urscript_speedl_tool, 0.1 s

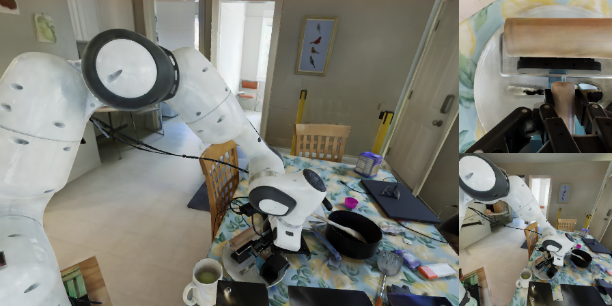R 128 585 531, -26 94 23, 74 4 67, 22. Camera 655, 2 41 91, 100 -6 0

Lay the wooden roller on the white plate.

speedl(in_tool([0.003, 0.001, 0.003, 0.00, 0.00, 0.00]), a=5)
rq_move(254)
